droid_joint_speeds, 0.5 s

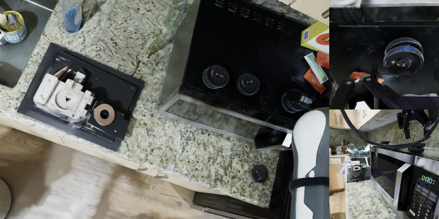R joints -16 9 -16 -93 10 125 -16, 625 -339 345, 38 -13 -91, 30 95 0, 82. Camera 452 208 1006, 21 -25 -95, -5 -97 24

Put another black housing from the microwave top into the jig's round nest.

[0.00, 0.01, 0.00, -0.04, 0.01, 0.05, -0.01, 0.07]
